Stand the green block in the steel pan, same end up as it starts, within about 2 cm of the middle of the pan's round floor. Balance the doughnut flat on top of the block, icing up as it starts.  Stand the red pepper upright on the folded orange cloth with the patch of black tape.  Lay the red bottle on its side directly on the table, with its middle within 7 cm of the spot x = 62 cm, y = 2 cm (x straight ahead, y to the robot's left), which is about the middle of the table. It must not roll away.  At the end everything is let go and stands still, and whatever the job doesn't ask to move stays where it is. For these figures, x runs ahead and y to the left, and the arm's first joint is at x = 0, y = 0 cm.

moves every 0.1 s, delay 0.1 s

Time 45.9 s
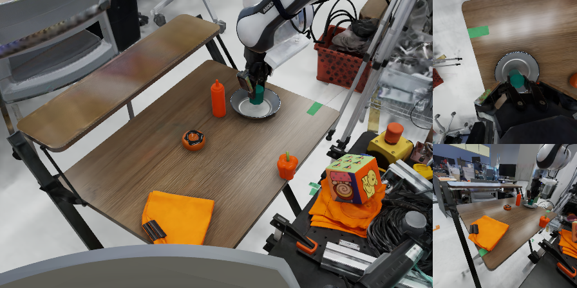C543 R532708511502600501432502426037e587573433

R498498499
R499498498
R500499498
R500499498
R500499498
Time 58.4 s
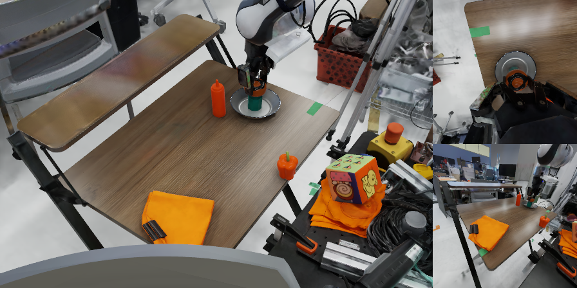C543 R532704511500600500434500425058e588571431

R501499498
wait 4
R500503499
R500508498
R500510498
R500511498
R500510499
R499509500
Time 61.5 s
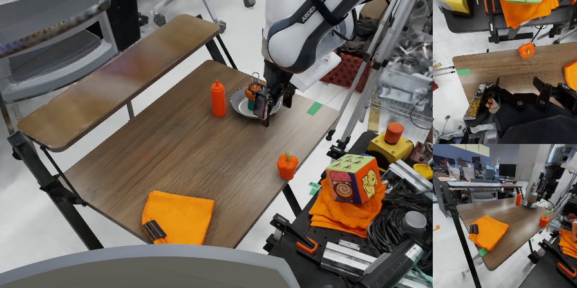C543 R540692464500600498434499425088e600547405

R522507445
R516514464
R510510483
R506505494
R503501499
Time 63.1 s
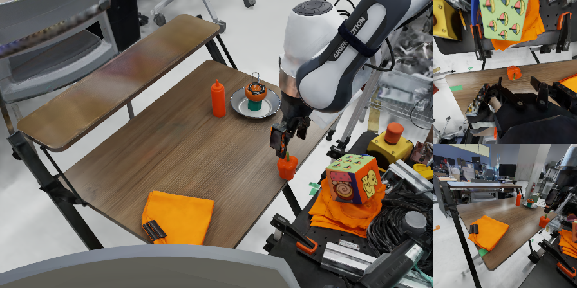C543 R546697446500600501434500425078e603544398

R501541501
R500539501
R498528502
R496517504
R494508505
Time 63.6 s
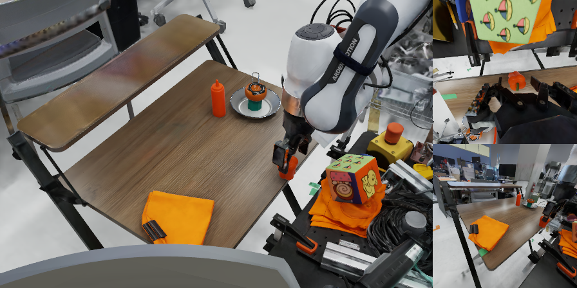C543 R548708445499600500434500425078e597548405

R494504505
R495503505
R497503503
R499504502499500499460
R500504501499500499460
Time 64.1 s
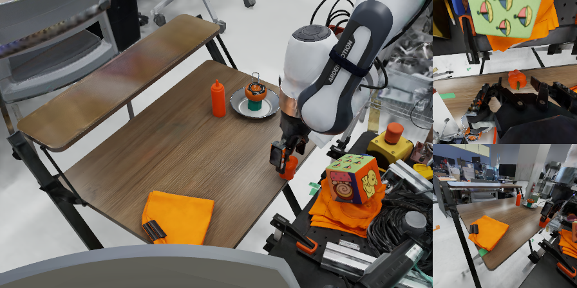C543 R547709446499600501434500425077e595549406

R501503500499500499460
R501501499499500499460
R501500499500500499460
R502499499500500499460
R502491498499500499460
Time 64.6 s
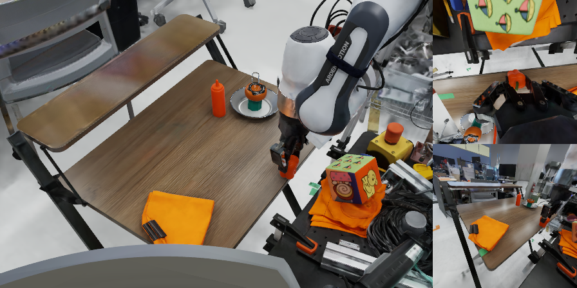C543 R547710446500600501434500425045e594550407

R502481498499500499460
R488471490499499499460
R473461483
R453462470500497501490
R439467460500496501490
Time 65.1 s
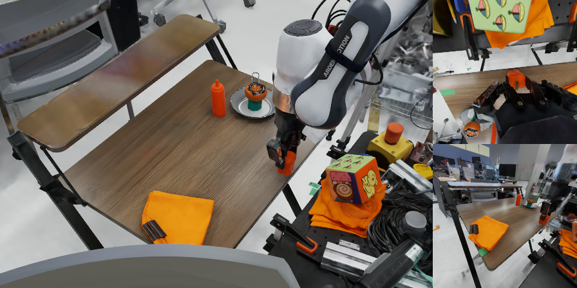C543 R543705445501600500435501424045e595548404

R431476454499495501490
R429483454499494500490
R429488457499494499490
R428492460499493499490
R428496462499493499490
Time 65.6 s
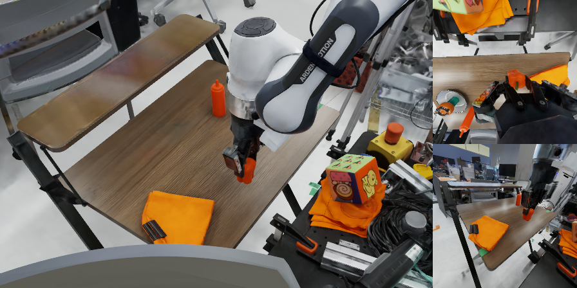C543 R517696430499600501441501419045e591548397

R427497462499493499490
R432503466499495499490
R437507468499496499490
R450517476499497499490
R461525482499497499490
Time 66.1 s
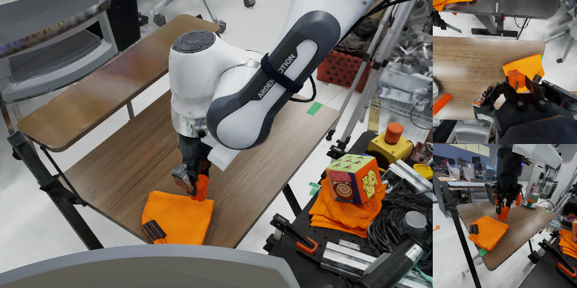C543 R492695416499600501447501415045e580554396

R475527490
R486526495
R491516499
R494507500
R494501501
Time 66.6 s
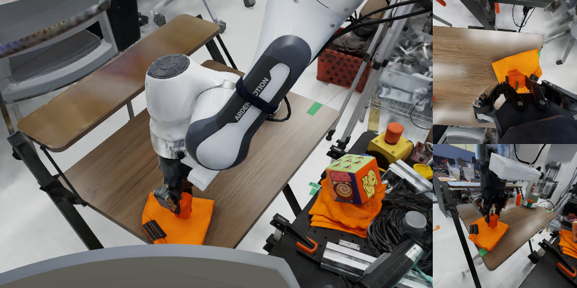C543 R486704413501600500449501414045e572561397

R495497501
R496497500
R497498500
R498498500
hold
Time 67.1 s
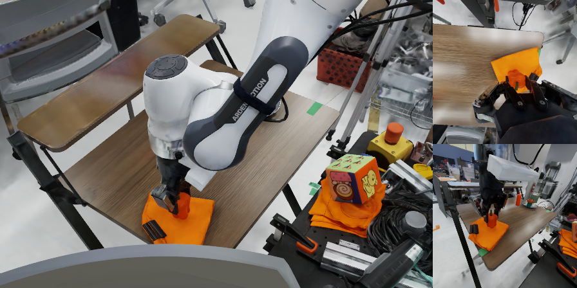C543 R484704413501600500449501414045e571562398

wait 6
R501504499
R501509499
R501510499
R502511499
R502509499
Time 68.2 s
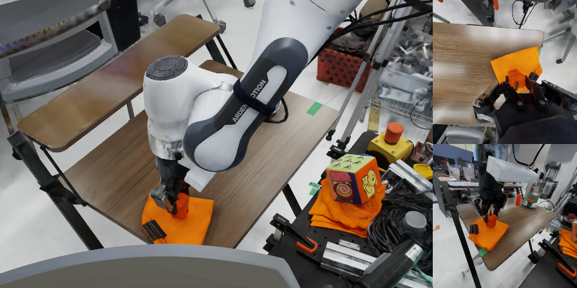C543 R484705413500600501449500414045e571562398

R501506500
R501504500
R501503500
R501502500500500500540
R501501500500500500540
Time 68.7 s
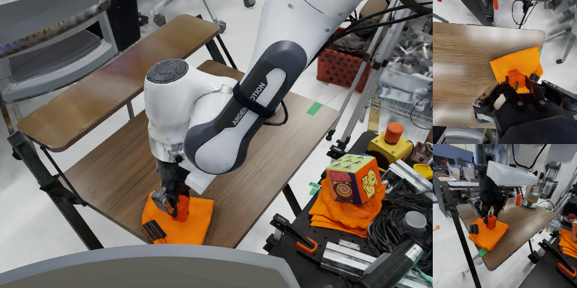C543 R484706413500600500449500414045e570563398

R501492501500500500540
R501483501500500500536
R501464503501502500526
R501446504502503500517
R506436520508512502508
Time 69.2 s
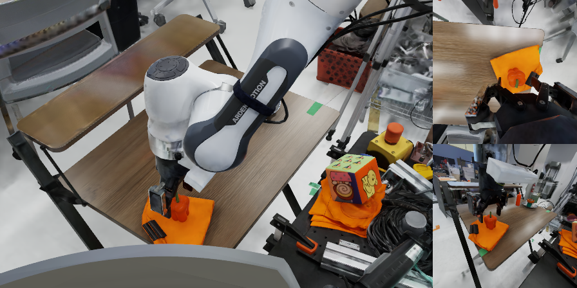C543 R483704414499600501448500414084e572562397

R511432536513519503500
R518449553519527504500
R522467562522531504500
R522483562523534505500
R518493559524534506500
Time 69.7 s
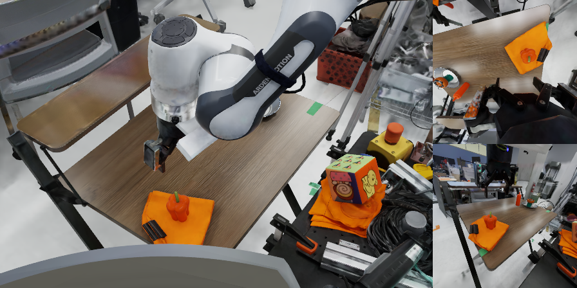C543 R484686431495597522427512433088e579554393

R514497557524534508500
R510498556525534508500
R508499557525535508500
R505498560526535508500
R503497564527535507500
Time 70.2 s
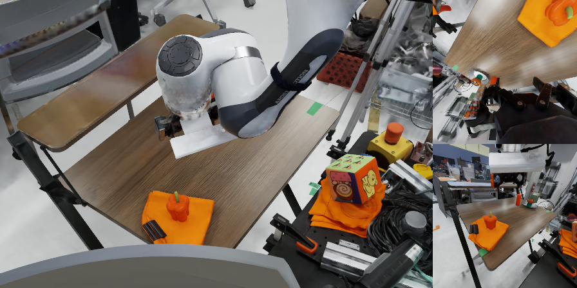C543 R491686452503586550405517475088e576556389

R502498567528535507500
R505504571528535507500
R507509574529535507500
R509515571526531505500
R509520566524526504500
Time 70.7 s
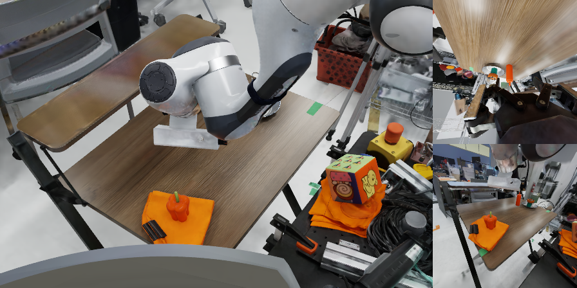C543 R498689476522569569403508523088e564567388

R505518551517517502500
R503516538510511501500
R500507523505506500500
R497498512503504499500
R496492505502503499500
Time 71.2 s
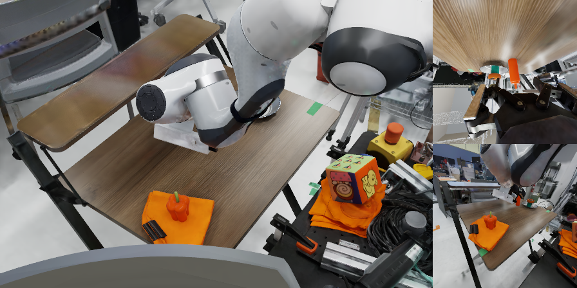C543 R502698492532558574408500540088e554582390

R495491501501503499500
R497491500501503499500
R499492500501503499500
R499494499
R500496499
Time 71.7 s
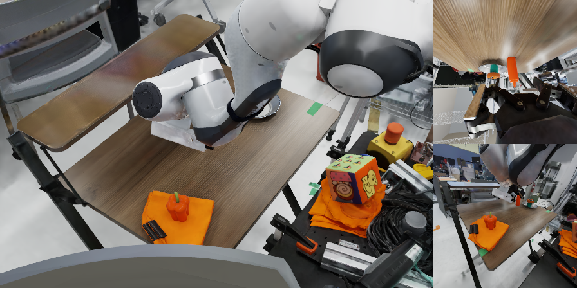C543 R501696493533558574409499542088e554582391

R500498499
hold
hold
hold
hold
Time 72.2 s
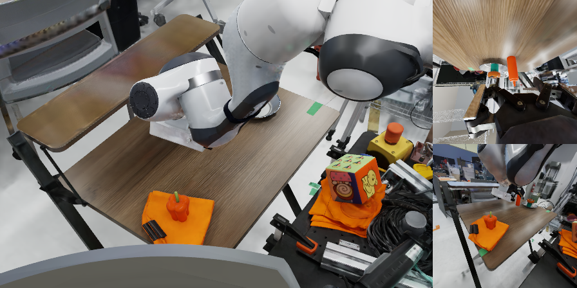C543 R501695493535557575409500542088e554583390

hold
hold
hold
R504506505499500500480
R508512510499500500480
R514522521499500500483
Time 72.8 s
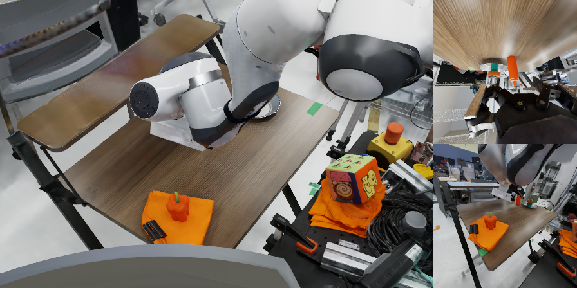C543 R501696493535557575409500542080e553584390

R518531530499499501493
R515532533
R511529531
R503519522
R497511512
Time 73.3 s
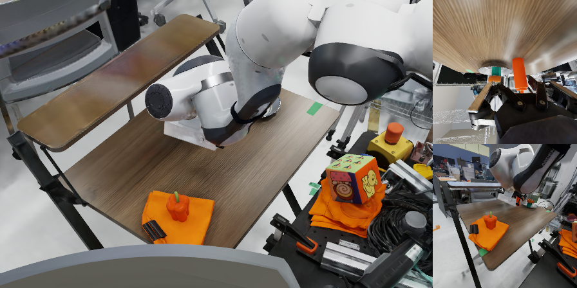C543 R509704502537557573410502544068e552588394

R493505505500498502500
R493502502
R494502502
R496503502
R497504501500498501460
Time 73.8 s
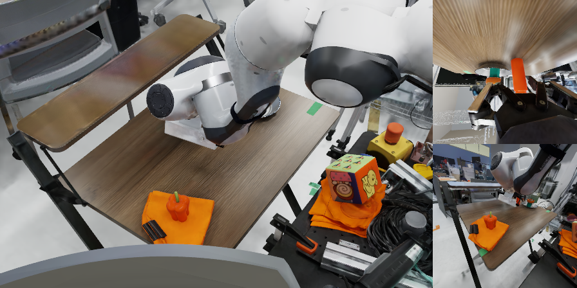C543 R508705504536557574410501543068e552590396

R498505502500499501460
R499504501500499501460
R500503501500500501460
R499502500500500501460
R499501500500500501465
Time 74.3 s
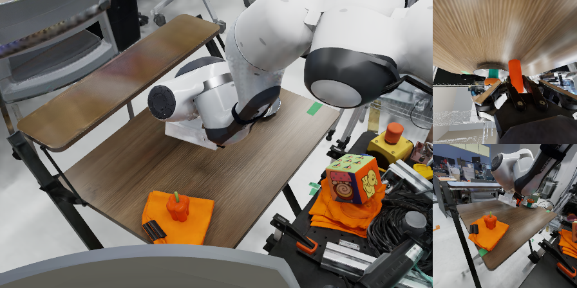C543 R508706504535557574409502542034e551590396

R500493499500501501467
R500484499500501501467
R499479489491501505467
R499475480482501508490
R500480469470500512490
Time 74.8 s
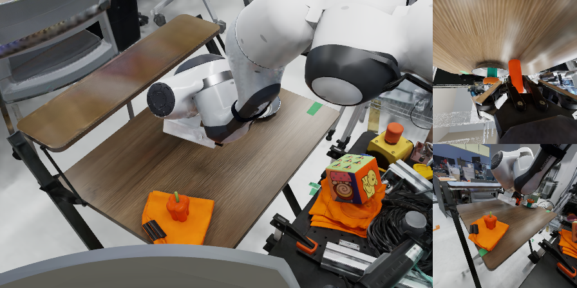C543 R506704504533559574409500542032e553588397

R504485461462500515490
R506491458458500517490
R507495458457500517490
R506499458457499517490
R504502458457498518490
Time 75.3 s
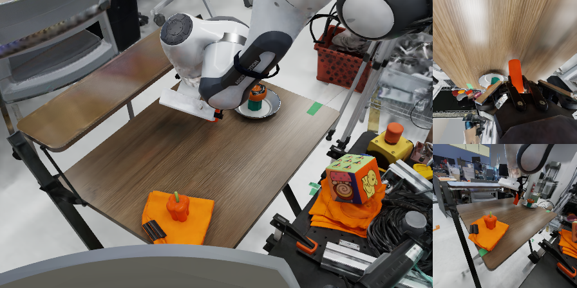C543 R504702495519589541410500544033e566574409

R503505458458498518490
R502506458459498518490
R502508458459498517490
R501508456459498516490
R497511458461498515490
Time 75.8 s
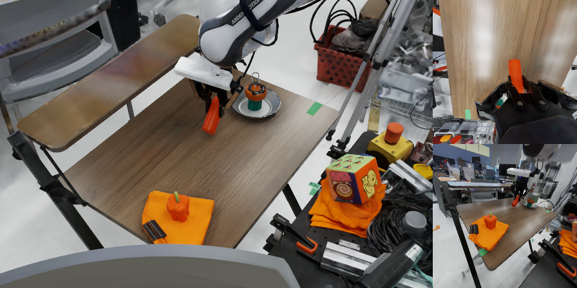C543 R504703484495600492410499544033e581571425

R493514462464498515490
R491518467469498513490
R490520469472498512490
R490520475479498509490
R490519479485498506490
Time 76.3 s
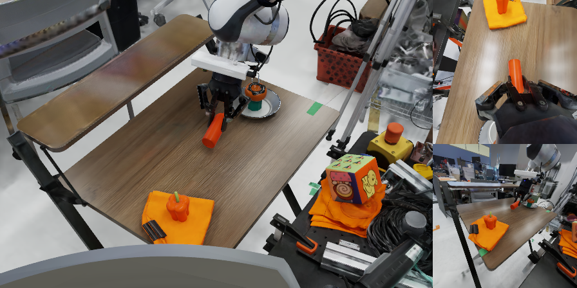C543 R504708475479588457410500543033e589579437

R491512484490499504490
R492505485493499502490
R494500486494499502490
R496497487495498501490
R497497487495498501490
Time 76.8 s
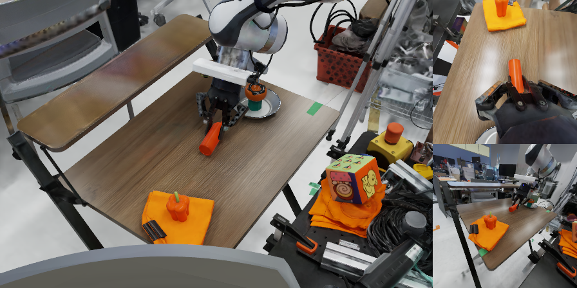C543 R502712474476584452410499543032e589585441

R498498487495498501490
R499500489496499501490
R499501493
R499502496
R500502498
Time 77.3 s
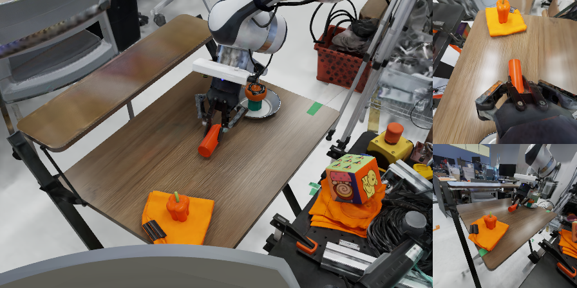C543 R502711471475582448409500542032e589585441

hold
hold
R501500502
R501500503
R502500502
R502500501
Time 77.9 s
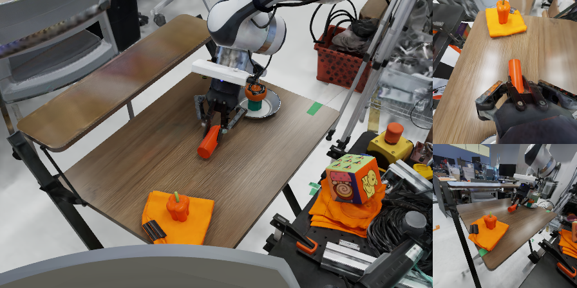C543 R501712470475581447409500542032e588585441

hold
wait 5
R501503500
R501507500
R500508500
R500509500
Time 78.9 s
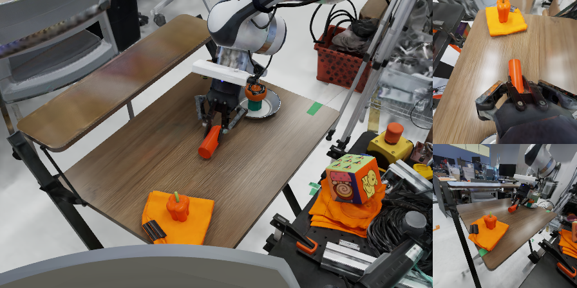C543 R502712470476582448409500542032e588585441

R499507500
R498506500
R498505501
R497504501
R497503501500500500540
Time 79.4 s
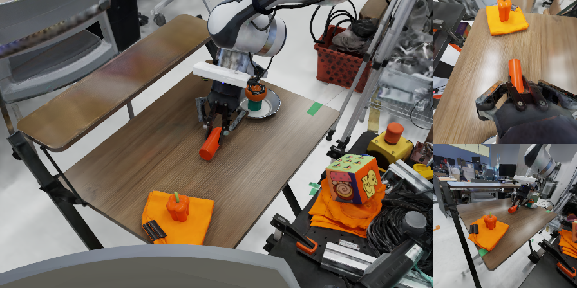C543 R502713470476582447409501542032e588586441

R497502501500500500540
R499494504501500500540
R500486506501500500540
R503470510500500500538
R507455513500500500528
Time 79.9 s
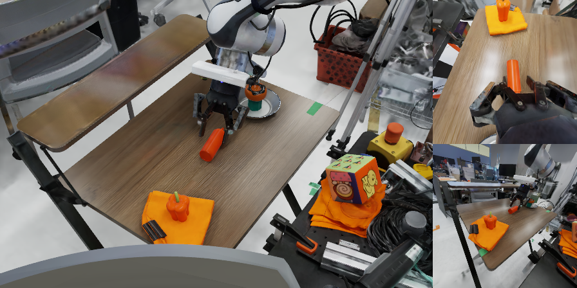C543 R501712471476582448409500542064e588585441

R510444514500500499519
R512437515500501499510
R512445512
R512456508
R510474503
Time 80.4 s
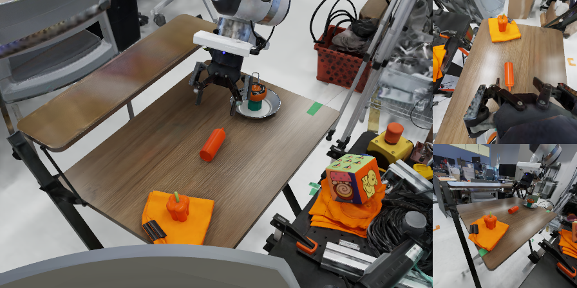C543 R503695477475582448409498541088e591578438

R508487499498501498500
R507496497498501498500
R506499497498502498500
R505499498
R505499498
